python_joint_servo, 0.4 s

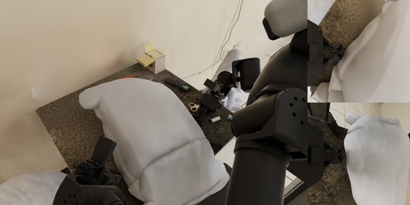R joints -12 -30 48 -139 8 64 52, 258 77 32, 2 72 -69, 100 -4 -1, 0. L joints -126 121 -134 -107 16 8 -71, 288 452 38, 22 -52 -83, -92 -38 -1, 0. Camera -51 574 746, 54 -46 -70, -65 -76 0
right.servo_j([-0.217, -0.519, 0.837, -2.429, 0.140, 1.120, 0.915])
right.gripper.move(0.000)
left.servo_j([-2.198, 2.116, -2.343, -1.863, 0.287, 0.146, -1.235])
left.gripper.move(0.000)

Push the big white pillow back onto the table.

right.servo_j([-0.304, -0.464, 0.804, -2.311, 0.114, 1.079, 0.953])
left.servo_j([-2.303, 1.970, -2.470, -1.768, 0.371, 0.151, -1.188])
